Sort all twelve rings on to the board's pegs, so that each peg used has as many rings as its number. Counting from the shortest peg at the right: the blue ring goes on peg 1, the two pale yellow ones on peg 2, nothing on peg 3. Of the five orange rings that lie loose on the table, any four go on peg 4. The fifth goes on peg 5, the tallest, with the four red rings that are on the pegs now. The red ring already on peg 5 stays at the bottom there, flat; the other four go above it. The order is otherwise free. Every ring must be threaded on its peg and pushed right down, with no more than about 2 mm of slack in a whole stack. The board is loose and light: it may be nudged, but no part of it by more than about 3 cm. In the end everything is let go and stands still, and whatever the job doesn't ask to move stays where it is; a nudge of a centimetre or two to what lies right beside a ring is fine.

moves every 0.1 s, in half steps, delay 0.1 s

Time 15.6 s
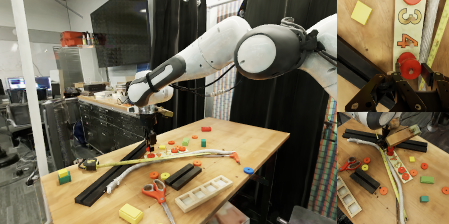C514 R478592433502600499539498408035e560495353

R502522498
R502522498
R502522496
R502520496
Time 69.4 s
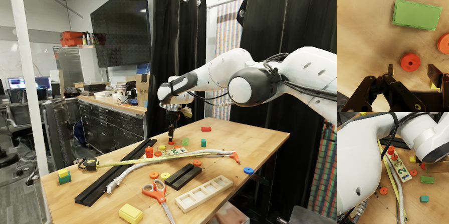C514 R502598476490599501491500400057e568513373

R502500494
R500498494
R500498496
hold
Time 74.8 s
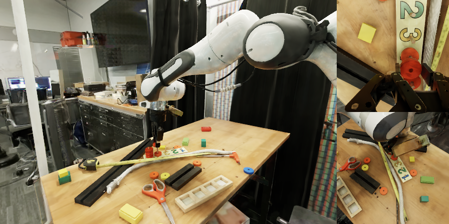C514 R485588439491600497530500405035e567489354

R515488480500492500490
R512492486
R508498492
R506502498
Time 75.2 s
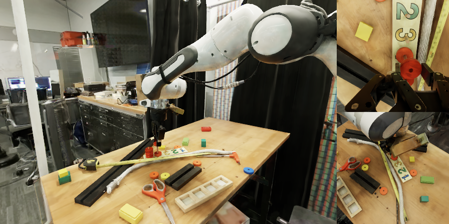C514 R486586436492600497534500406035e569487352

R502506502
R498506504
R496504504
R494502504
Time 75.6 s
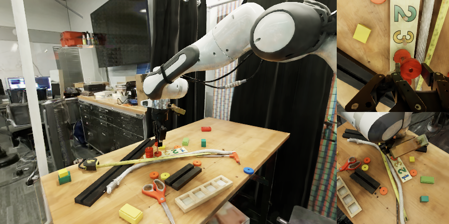C514 R487587436492600497534500406035e569486352

R494500504
R496502504
R496502506
R496502506
R496502504
R496502504
R496502504
R496502504
R496500504
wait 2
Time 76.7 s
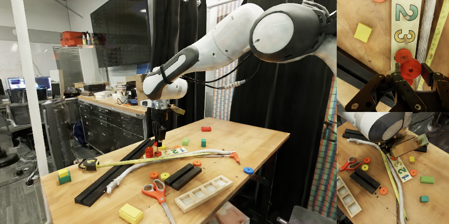C514 R486587436491600497534500406035e569487352

hold
hold
R500504500
R498510502
R496514502
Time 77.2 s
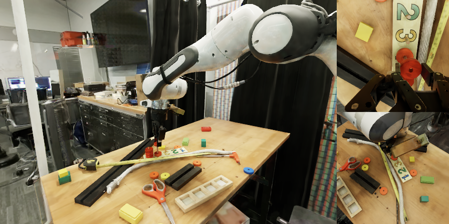C514 R486587437491600497534500406035e569487353

R496514502
R496512502
R496510502
R496506502
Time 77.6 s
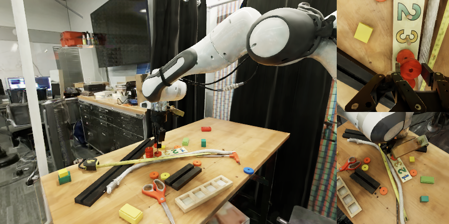C514 R486589437492600497534500406035e568488353

R496504502
R496502502
R496502502
hold
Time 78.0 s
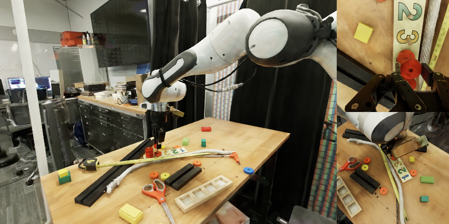C514 R486590437492600497534500406035e568489354

hold
R496502500
R496504498
R496504498
R496506498
R496506498
R496506498
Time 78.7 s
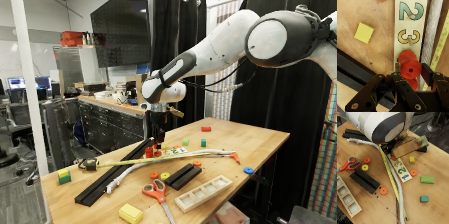C514 R485590438492600497534500406035e567489354

R496506498
R496506498
R496512498
R496516498
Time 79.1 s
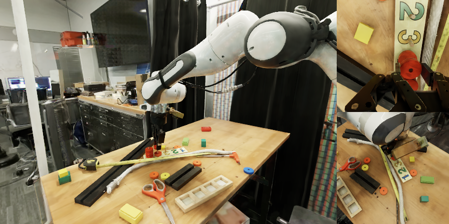C514 R485591438492600497534500406035e567490354

R496514498
R498514496
R502514494
R502512494
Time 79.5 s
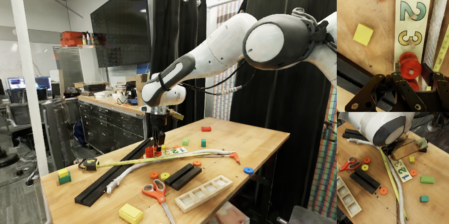C514 R485594438492600497534500406035e567491355

R504514492
R508516490
R508516488
R510518488
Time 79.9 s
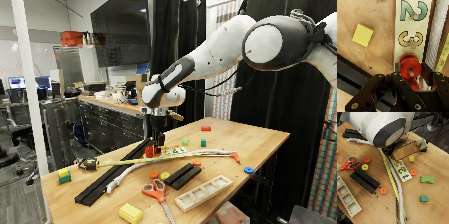C514 R485596438492600497534500406035e566491355

R510518490
R508514490
R508510490
R506506490
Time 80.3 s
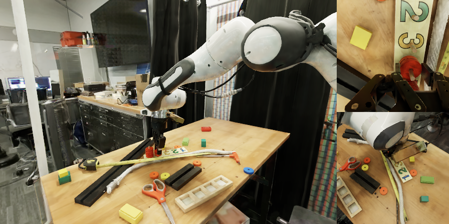C514 R486597438492600498533500406035e566491355

R506506490
R506506490
R506506490
R506506490
R506506490
R506506490
R506504490498498500516
R506502490498498500516
R506500490498498500516
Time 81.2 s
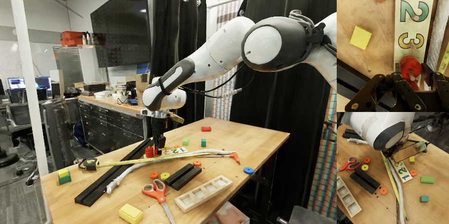C514 R486598437492600497533500406047e566491355

R504494492500498500508
R502474496
R500458496
R504436494500492500505
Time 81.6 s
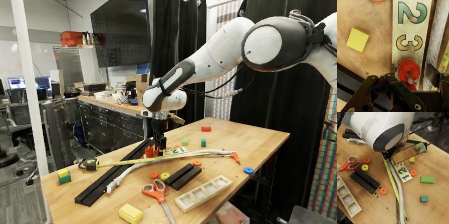C514 R486598437492600497533500406051e567491355

R508418492500486500506
R531416481500474498500
R553422472500464494500
R579440459500454492500
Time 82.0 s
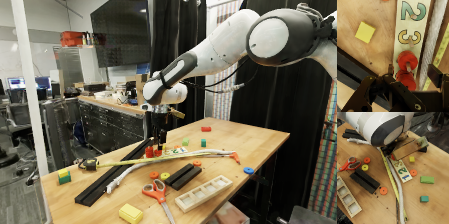C514 R487589437491600498542502409057e569487353

R600458449500448492500
R584472455500460492500
R588480453500460492500
R590482451502454492500
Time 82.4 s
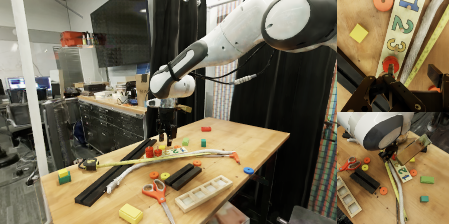C514 R499585432494600496562501422057e576479348

R571486460504464494500
R577484458504460496500
R583484457506456496500
R569484466506464496500
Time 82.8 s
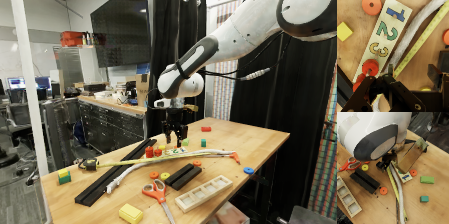C514 R507585428496600496575500433057e580475345

R577484462506462496500
R583484459506456496500
R567486466506464496500
R571496466506462496500
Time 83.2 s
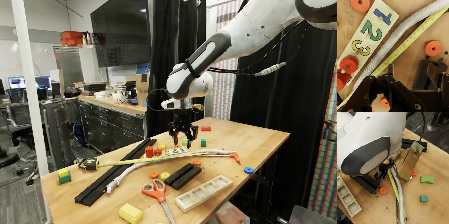C514 R517586423498600497585500448057e586471340

R573504464506458496500
R559504472504466498500
R551516476504470498500
R541520483506474498500
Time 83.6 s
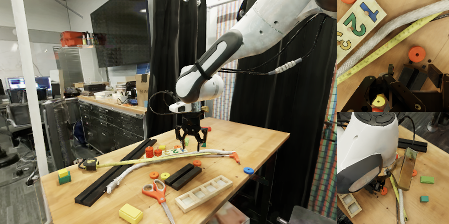C514 R525589419499600498593500463057e589468337

R535524485506476498500
R526524489504482498500
R518520495504488498500
R512514498502492498500
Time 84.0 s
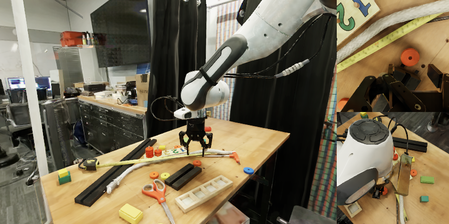C514 R528594417499600499596500470057e590468337

R508512502502494498500
R506512506
R504514508
R504516508
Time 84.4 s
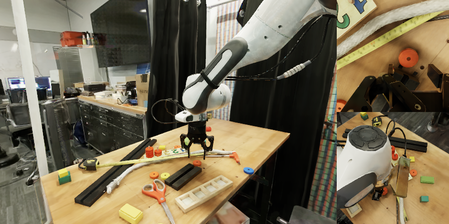C514 R529596417499600499596500471057e590468337

R504514508
R504508506
R504502506
R504498506
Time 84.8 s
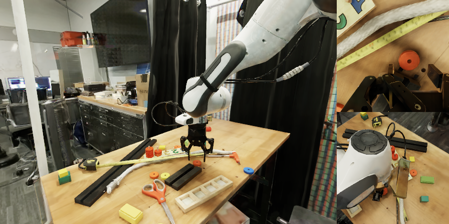C514 R529599417499600499596500471057e589469338

R504496508
R504496508
R504496506
R502496504
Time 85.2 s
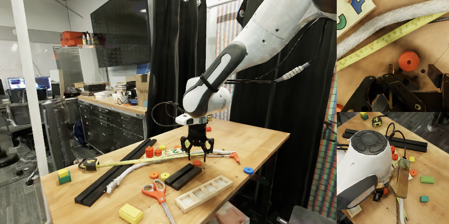C514 R529599417500600499596500473057e589469338

R500496504
R498496502
R498496502
R498496502
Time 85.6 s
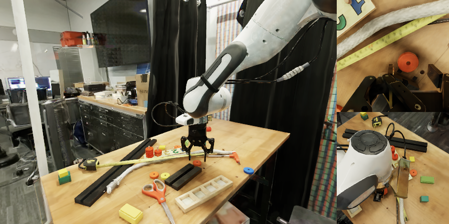C514 R529599417500600500596500473057e589469338

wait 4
R500510504
R500518510
R500526510
R498530510
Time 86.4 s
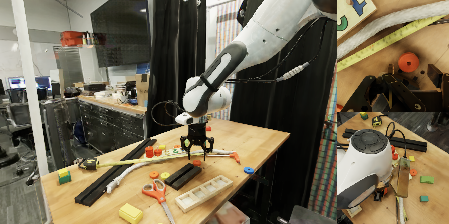C514 R529599418500600500596500473057e589469339

R496532508
R494530508
R494526508
R494520508
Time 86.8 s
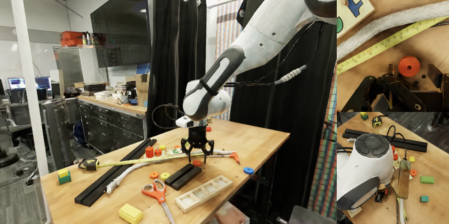C514 R530602418500600499596500473057e588470340

R494514506502500500460
R494510506502500500460
R496508506502500500462
R496508504500502500472
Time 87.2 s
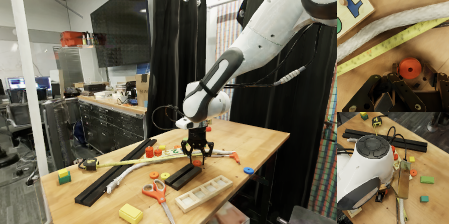C514 R530603418500600500596500473035e587470341

R496506504500502500481
R496506504500502500481
R496496504500502500481
R496486502
R498460500
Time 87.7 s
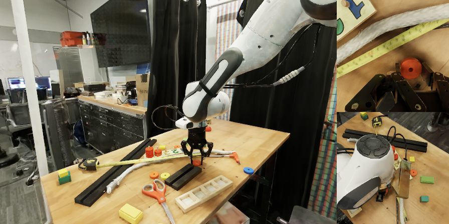C514 R529603419500600500596500473035e587470341

R500436498
R502414494498514500490
R506398488498526498490
R494404492498536498490
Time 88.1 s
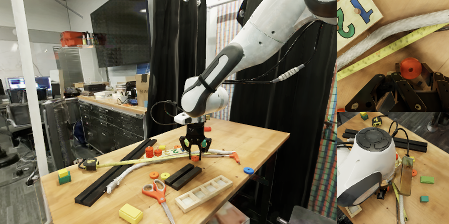C514 R527595421499600501595501469035e589469339

R480416495496540498490
R456440505496546498490
R436458512496550498490
R448478508494538498490
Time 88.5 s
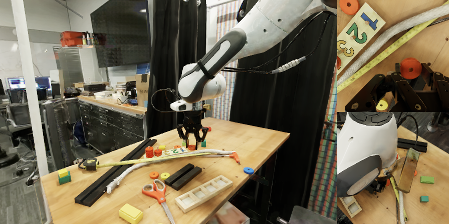C514 R522584423498600502587503450035e589468337

R439492516494538496490
R433500522494544496490
R447500518494536496490
R437500522494538496490
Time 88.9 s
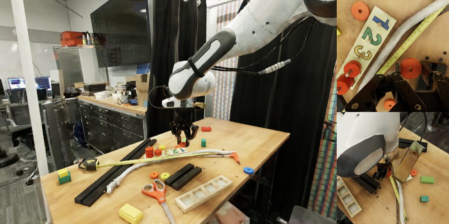C514 R513584426499600502576502436035e585471341

R431498528494542496490
R445494522494534498490
R437494524496538498490
R433496526494542498490
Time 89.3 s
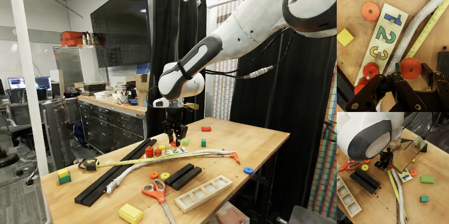C514 R504584430499600502565502424035e579476345

R443494518494536498490
R443496518494534498490
R447498516494532498490
R452498514494530498490
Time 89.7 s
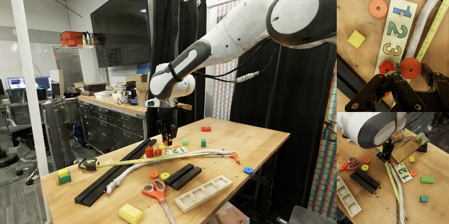C514 R495585434499600502550502413035e573482349

R456496513494526498490
R470496505496520498490
R476498503496518498490
R482498499496516498490
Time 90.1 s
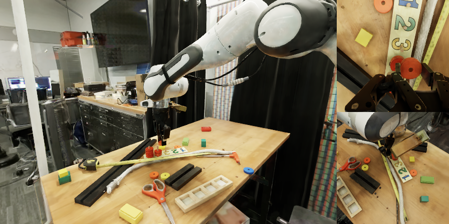C514 R490586437499600502542502409035e570485351

R482500499494516498490
R482500497494516498490
R482502497494516498490
R482502497496516498490
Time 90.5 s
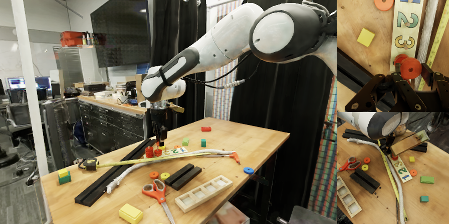C514 R488587437500600502538502407035e568487352

R486498496496512498490
R490494494496510498490
R494492494496508498490
R496490492496506498490
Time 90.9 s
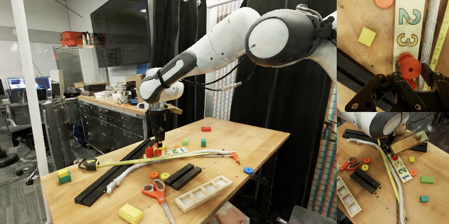C514 R487588438500600502535502406035e567489353

R498488490494506498490
R498488490494506498490
R498490492
R498494496
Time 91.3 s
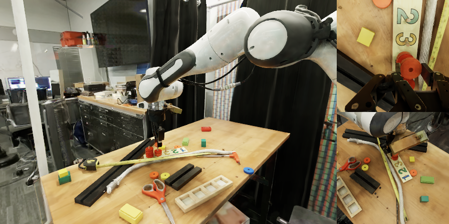C514 R487587437500600500533500406035e566489353

hold
hold
hold
hold
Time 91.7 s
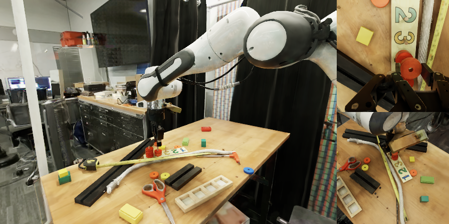C514 R487587437501600499532499405035e566490353

R500504500
R498508502
R496510502
R494512504
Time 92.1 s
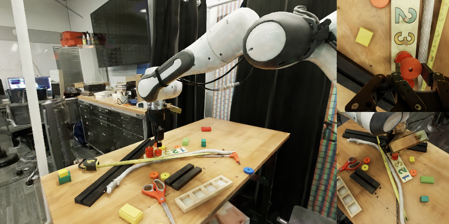C514 R487588437501600499532499405035e566490353

R494512504
R494510504
R494508504
R494504504
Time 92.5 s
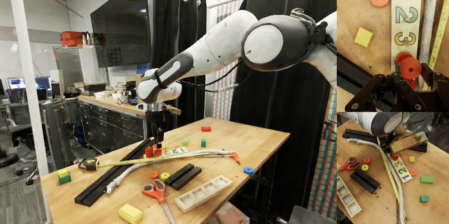C514 R486589437501600499532498405035e565491354

R496502504
R496500504
R496500504
R496500504
R496500502
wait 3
R496504502
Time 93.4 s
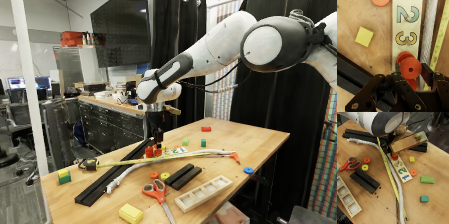C514 R486590438501600499532499405035e565491354

R496504502
R498506502
R498506500
R498506502
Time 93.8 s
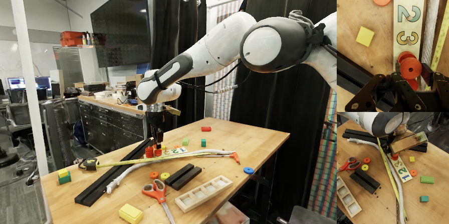C514 R486590438501600499532499405035e565492354

R498506502
R496506502
R496508502
R498512500
